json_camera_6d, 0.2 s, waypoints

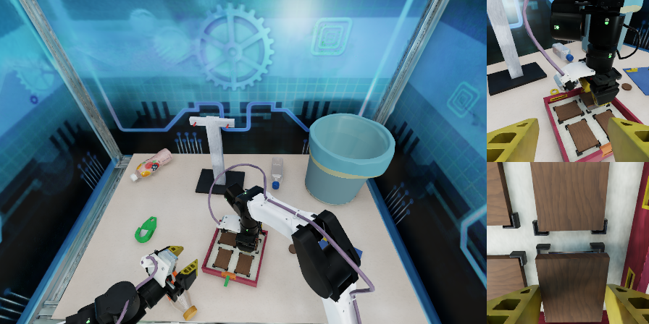R 19 267 796, -1 68 73, 26 -71 66, 45. L -149 252 614, 59 -45 67, 80 43 -42, 52. Camera 807, -1 -69 -72
{"right": {"position": [0.019, 0.267, 0.796], "rotation": [-0.966, -0.193, 0.171, 0.258, -0.708, 0.657], "gripper": 0.045}, "left": {"position": [-0.149, 0.252, 0.614], "rotation": [0.100, -0.786, -0.610, 0.804, 0.425, -0.416], "gripper": 0.052}}

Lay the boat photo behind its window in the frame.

{"right": {"position": [0.021, 0.268, 0.798], "rotation": [-0.966, -0.196, 0.168, 0.258, -0.715, 0.650], "gripper": 0.000}, "left": {"position": [-0.149, 0.251, 0.614], "rotation": [0.100, -0.786, -0.610, 0.804, 0.425, -0.416], "gripper": 0.051}}
